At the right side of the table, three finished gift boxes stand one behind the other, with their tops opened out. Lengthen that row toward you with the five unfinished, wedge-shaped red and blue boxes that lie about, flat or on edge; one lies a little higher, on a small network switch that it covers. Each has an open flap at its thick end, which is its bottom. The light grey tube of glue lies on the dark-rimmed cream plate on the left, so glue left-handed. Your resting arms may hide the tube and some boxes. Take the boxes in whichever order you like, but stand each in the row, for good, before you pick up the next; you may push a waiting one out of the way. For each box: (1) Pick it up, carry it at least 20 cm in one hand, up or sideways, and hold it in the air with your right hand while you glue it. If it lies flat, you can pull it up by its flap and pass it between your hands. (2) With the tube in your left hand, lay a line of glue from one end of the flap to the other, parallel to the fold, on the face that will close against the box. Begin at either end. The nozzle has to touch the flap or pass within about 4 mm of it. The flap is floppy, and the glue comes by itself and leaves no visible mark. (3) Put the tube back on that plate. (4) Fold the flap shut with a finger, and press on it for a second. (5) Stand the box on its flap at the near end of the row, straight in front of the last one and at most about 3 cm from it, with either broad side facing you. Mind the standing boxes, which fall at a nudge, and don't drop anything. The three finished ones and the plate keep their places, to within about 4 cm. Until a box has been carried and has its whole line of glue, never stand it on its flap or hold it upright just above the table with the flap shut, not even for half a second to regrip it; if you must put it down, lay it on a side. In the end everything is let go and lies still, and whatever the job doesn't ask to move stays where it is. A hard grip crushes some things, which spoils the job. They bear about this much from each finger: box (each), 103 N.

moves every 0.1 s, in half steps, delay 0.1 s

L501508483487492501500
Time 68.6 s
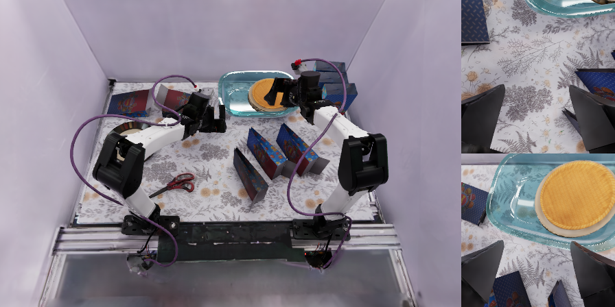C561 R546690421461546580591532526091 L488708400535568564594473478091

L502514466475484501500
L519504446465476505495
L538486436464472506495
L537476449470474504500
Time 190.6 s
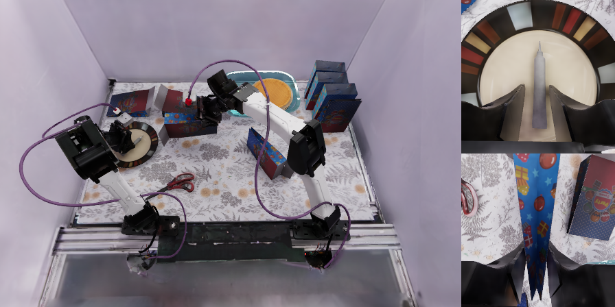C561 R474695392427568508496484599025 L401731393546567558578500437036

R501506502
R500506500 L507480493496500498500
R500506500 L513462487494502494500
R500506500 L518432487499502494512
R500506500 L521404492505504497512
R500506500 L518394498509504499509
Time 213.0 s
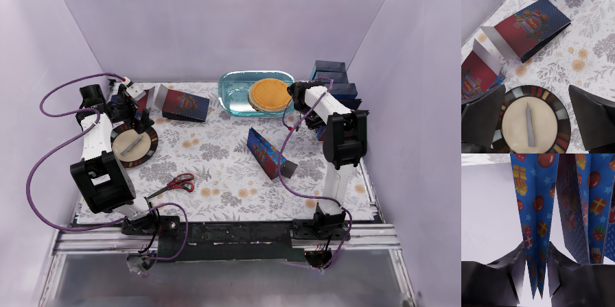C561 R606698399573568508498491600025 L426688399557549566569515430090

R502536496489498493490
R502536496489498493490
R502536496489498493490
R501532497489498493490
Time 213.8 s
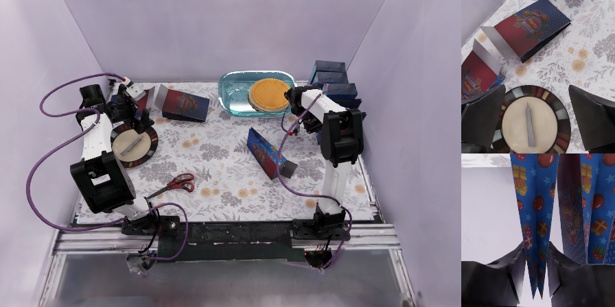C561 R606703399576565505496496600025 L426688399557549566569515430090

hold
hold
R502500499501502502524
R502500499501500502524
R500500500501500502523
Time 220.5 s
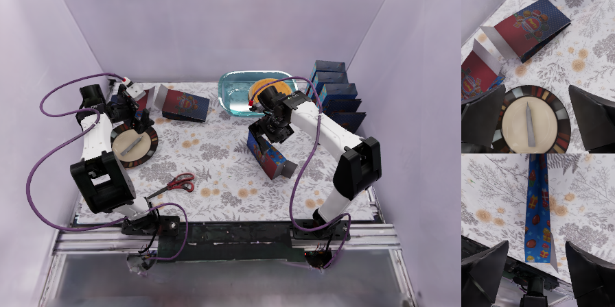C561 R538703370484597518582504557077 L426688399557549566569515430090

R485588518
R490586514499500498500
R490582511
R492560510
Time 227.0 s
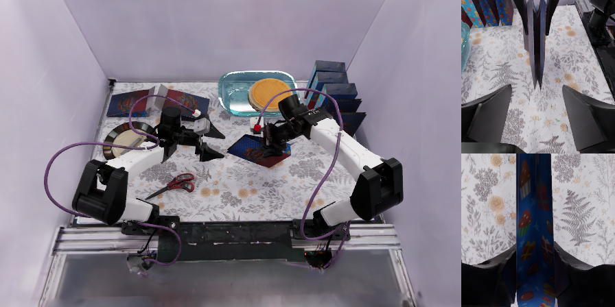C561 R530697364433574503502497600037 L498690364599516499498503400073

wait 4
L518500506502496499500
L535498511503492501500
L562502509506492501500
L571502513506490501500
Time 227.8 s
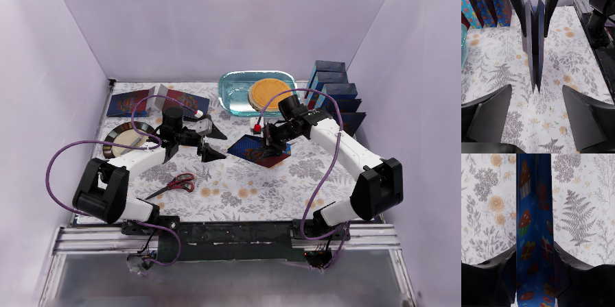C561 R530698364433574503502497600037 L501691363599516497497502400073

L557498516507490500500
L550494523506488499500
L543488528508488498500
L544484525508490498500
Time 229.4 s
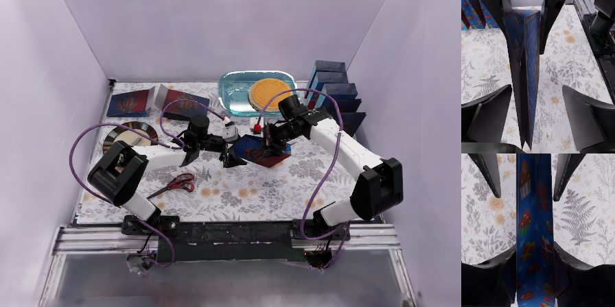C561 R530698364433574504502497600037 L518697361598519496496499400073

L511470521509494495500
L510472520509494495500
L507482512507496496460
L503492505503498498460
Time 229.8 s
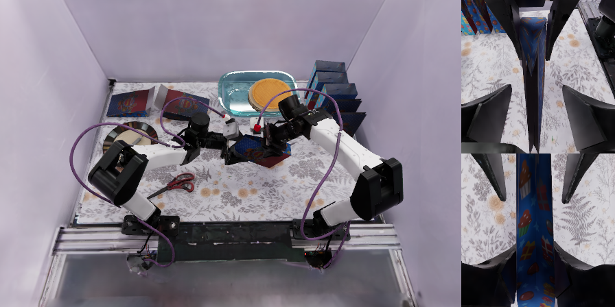C561 R530698364433574504502497600037 L520694363599517499498502400068

L501496502502500499460
L500498500500500500466
L500500500500500500470
L499500498500500500477
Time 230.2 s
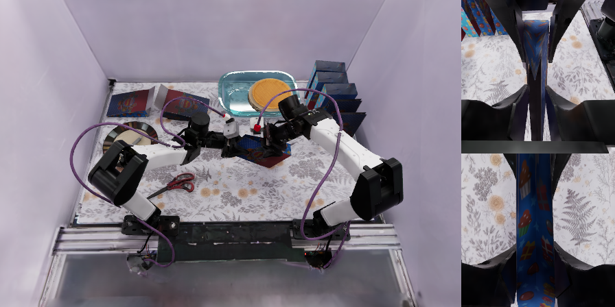C561 R530698364433574503502497600037 L520694363599516500499503400024

L499500498500500500477
L499500498500500500477
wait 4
R500500500500500500530
R500500500500500500530
R500500500500500500529
hold
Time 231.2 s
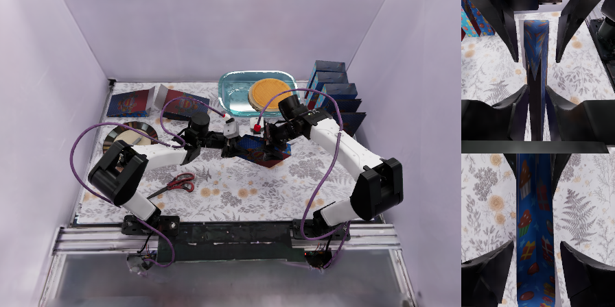C561 R530698364433574503502497600066 L520694363599516500499503400024

hold
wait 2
R518488487494496499500
R536474475491494496500
R552450477492496498500
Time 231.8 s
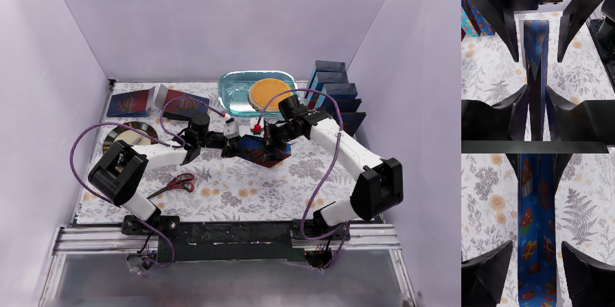C561 R532699362435576501503501600066 L520694363599516500499503400024

R556422489
R546414495501496506500
R536408501501504509500
R530408507496514509500
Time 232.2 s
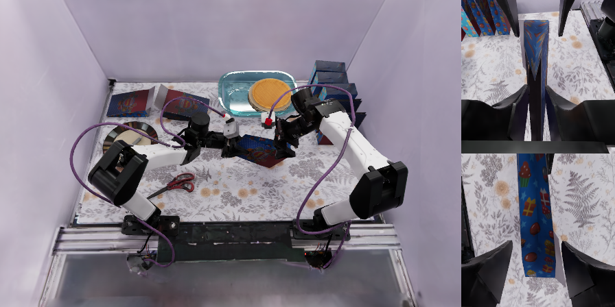C561 R540691363436577502506503600066 L520693363599516500499504400024

R519422507496514509500
R497434514487522510500 L498506515503488505490
R476452517475530509500 L496510531507474507490
R457456526469540510500 L490510534511460510490
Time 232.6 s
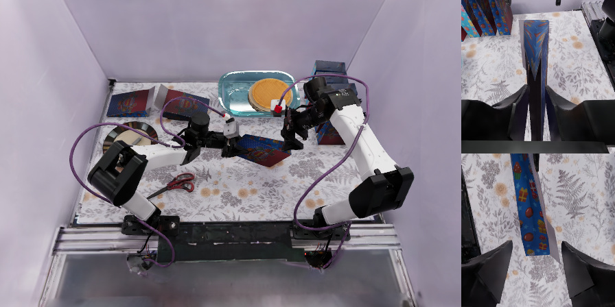C561 R544680366435576507517505598066 L520693365599517503503505400024

R448458534468546508500 L482512532515450512490
R442460531468548508500 L472512527517446513490
R440458537471550506500 L467510530520442513490
R442460543474554507500 L459510532521440515490
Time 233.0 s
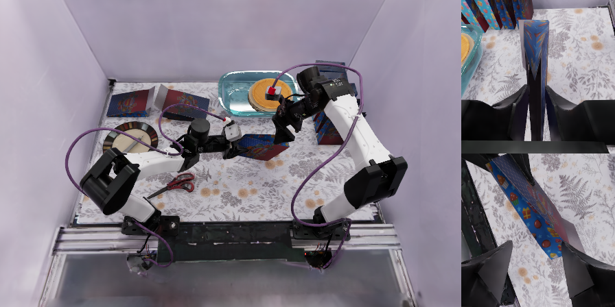C561 R538676368435575507534521592066 L519693366596519522520511403024

R441462546475554506500 L453512534521438515490
R441466546475556506500 L447514535522438517490
R440466547477556505500 L442512536524436516490
R440468547477556505500 L438508536524436516490
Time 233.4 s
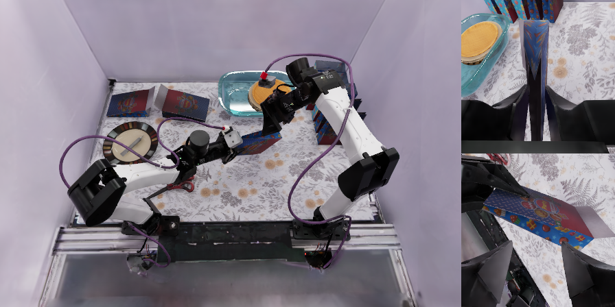C561 R530673372437576511554534577066 L515692367586519547543521412024

R437470546478556506500 L435504535526436515490
R437472546479556508500 L434496538526438515490
R438476545481556507500 L433490539527438514490
R436478544481558507500 L435488543526438515490
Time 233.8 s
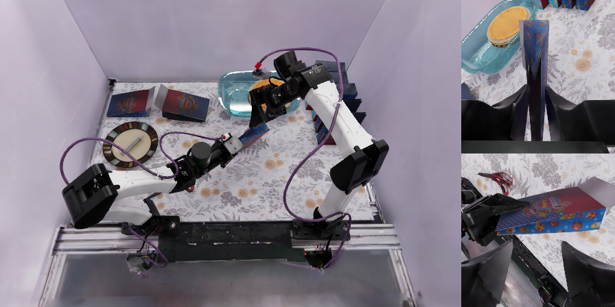C561 R522671376440578515571544555066 L508694369570519568561533428024

R434480545481558507500 L435486543526438515490
R433484544482558509500 L434488550522440517490
R431488545482558509500 L436496556519440519490
R433490544485556509500 L430500566514440519490
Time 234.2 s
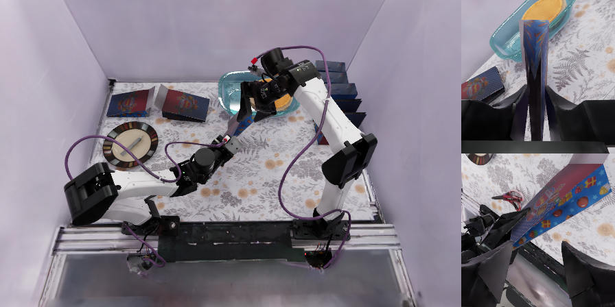C561 R513670379444581519582550529066 L501693373550515585574543449024

R433488544487552510500 L434494569512444516490
R444486539492542510500 L448482560512454512490
R453484534496534509500 L450478557511460507490
R461484531501528509500 L454482547509466506490
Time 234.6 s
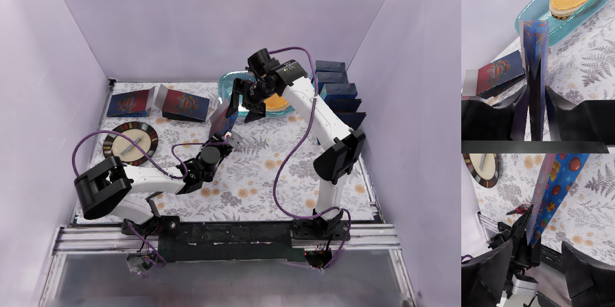C561 R504672382448582522585553503066 L492695381526515595580552469024

R464484529502522508500 L458486542508470505490
R463484528505518509500 L462486538505474504490
R466484528507514507500 L472486534505478504490
R469484526507512507500 L475488532505482504490
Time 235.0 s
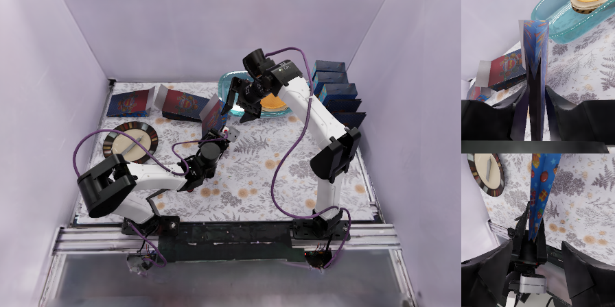C561 R502672382449583523584554494066 L487694384517514598582554478024

R473482524509508506500 L481490526503484505490
R473482524509508506500 L479494523503484505490
R470482523509508506500 L479490520503484505490
R467482523509508506500 L477492519503482505490
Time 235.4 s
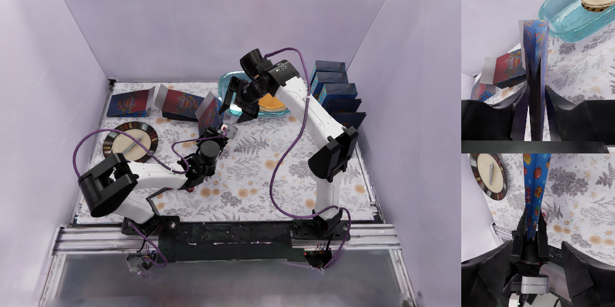C561 R500672383450583524583554489066 L485694386512514598582554482024

R471484522509506506500 L479492520503484505490
R478484521510504505500 L485492518503488505490
R484484519510502505500 L489492516502490503490
R484484519512502504500 L493492516502492503490
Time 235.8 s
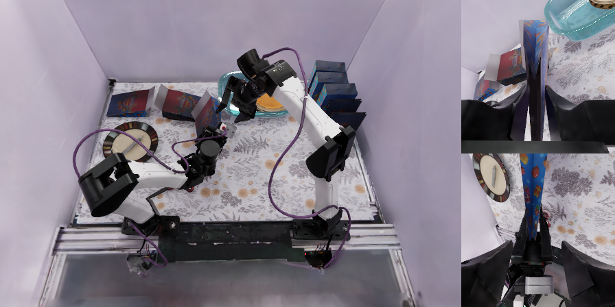C561 R498672384450583525583555486066 L483694386508513599582555486024

R484484519512500504500 L493492516502492503490
R484484519512500504500 L493492516502492503490
R485484518510500505500 L494494513502494503490
R490490514508500505500 L495496508
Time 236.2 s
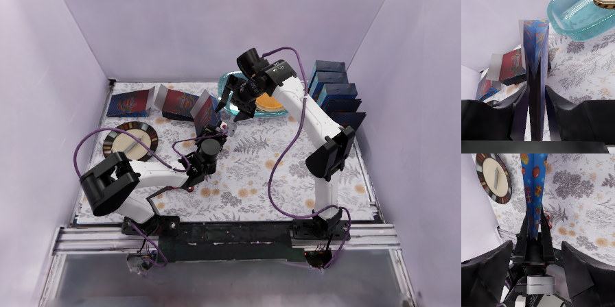C561 R497671385449581527582556487066 L482693388505513599582556488024

R495496508 L498498504
hold
hold
hold
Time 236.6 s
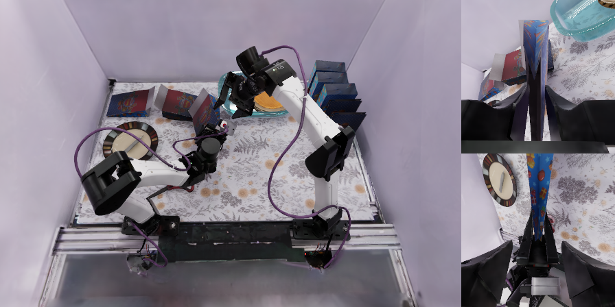C561 R496670386447580529581558489066 L482693388504512599582557489024

R502504496
R502504496
R502502496
R502504496
R502502496
R502502496
R502504496
R502502496
R502502496
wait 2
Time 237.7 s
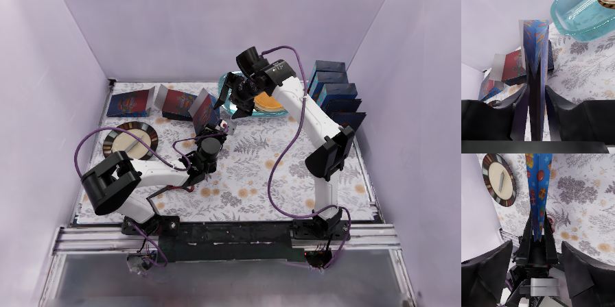C561 R496670386448580529581557488066 L482693389504512599582557489024

R489510509503502501500
R477522519504502502500
R465542526
R456552532505502504500
R461550531
R463552532
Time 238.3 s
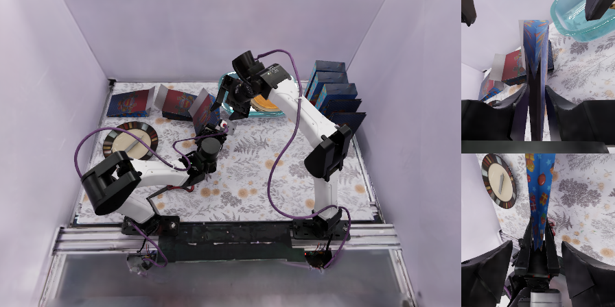C561 R492675387447580529581558489066 L482693389504512599582557489024

R468542532503502501500
R472538527
R474536523
R479528520
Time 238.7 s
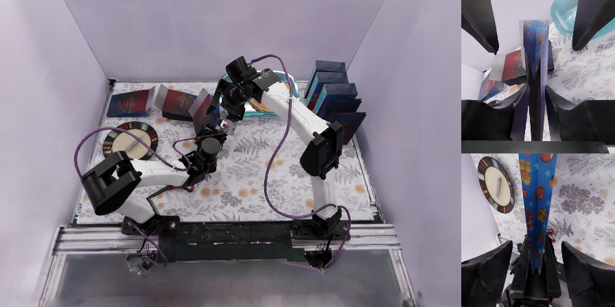C561 R489682390447580529581558488066 L482693389504512599582557489024

R483524518
R484524517
R483528515
R483530515499502498500
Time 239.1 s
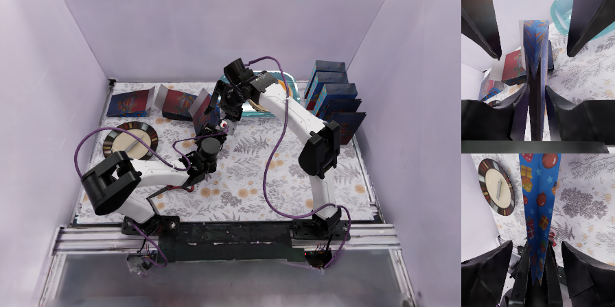C561 R487684391447579530581558489066 L482693389504512599582557489024

R483532515
R487526513
R490514514
R491506512
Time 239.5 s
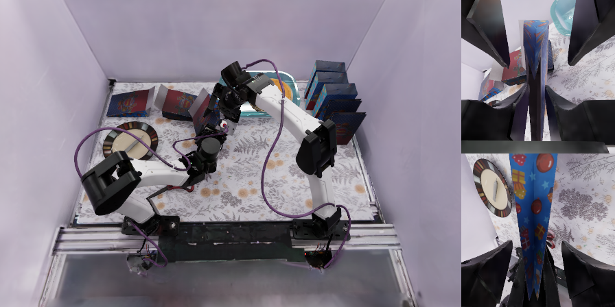C561 R486687392448580529581557488066 L482693389504512599582557489024

R492504510
R492504510
R494506509502500499460
R494506509502500499460
